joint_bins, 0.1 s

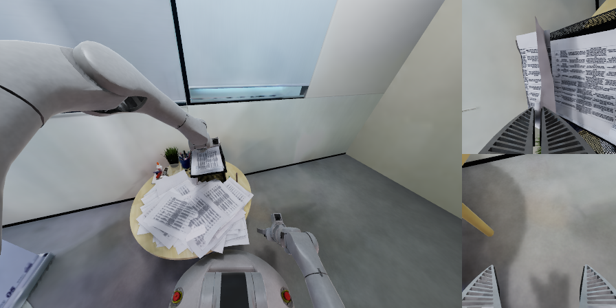R joints -67 1 1 -102 0 -55 0, 425 -227 -89, 49 0 -87, -2 -100 -1, 119. L joints -62 12 149 -84 -86 36 29, 788 207 305, 82 19 -54, -53 -12 -84, 8. Base. Camera 47 24 757, 82 -2 -58, -1 -100 2

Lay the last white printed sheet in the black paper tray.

128 128 128 128 128 128 128 252 129 128 128 126 127 128 132 11 128 128 128
